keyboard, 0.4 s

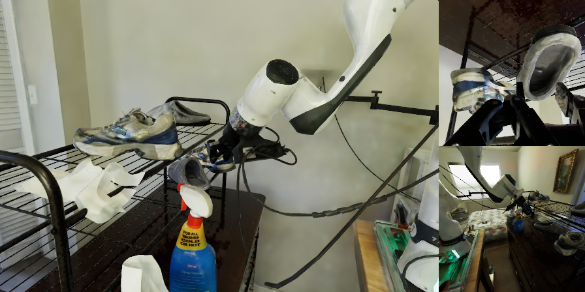R 11 252 747, -34 74 58, -86 0 -51, 42. Camera 529, 1 27 96, 100 -4 0

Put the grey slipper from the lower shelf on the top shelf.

> a8 f16 w13 x1
